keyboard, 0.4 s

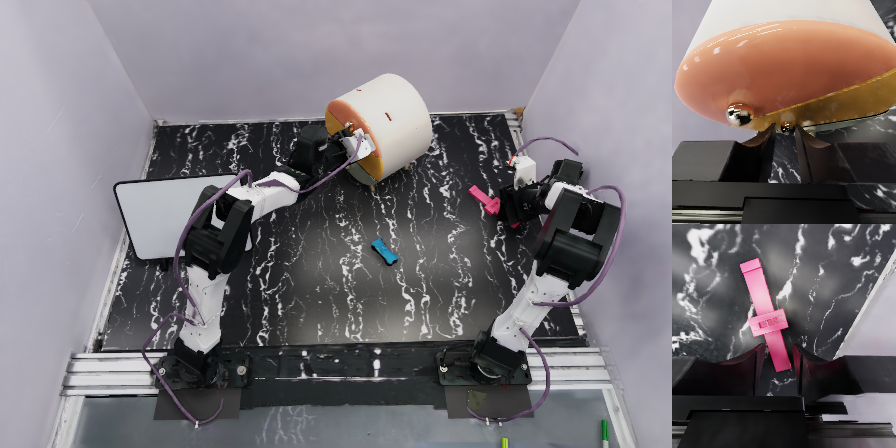R 451 937 590, -26 78 57, 91 1 41, 42. L 22 813 717, 64 28 71, 46 60 -65, 30. Camera 955, -1 86 51, 100 1 0

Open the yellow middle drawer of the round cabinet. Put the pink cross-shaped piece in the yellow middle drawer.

R> a12 r7 x42 L> a6 s4 x30
